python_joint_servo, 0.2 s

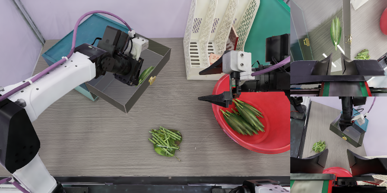R joints 3 73 69 -49 -65 -71, 279 -148 279, 20 92 -33, 94 -8 32, 71. L joints -29 107 88 -34 11 3, 393 59 146, 42 -45 -79, -60 -79 13, 26. Camera -7 4 707, 50 2 -86, 1 -100 -2
right.servo_j([0.055, 1.271, 1.204, -0.860, -1.142, -1.237])
right.gripper.move(0.071)
left.servo_j([-0.499, 1.862, 1.532, -0.600, 0.186, 0.052])
left.gripper.move(0.026)

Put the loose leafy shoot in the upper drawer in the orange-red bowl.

right.gripper.move(0.072)
left.servo_j([-0.506, 1.916, 1.518, -0.544, 0.171, 0.043])
left.gripper.move(0.027)
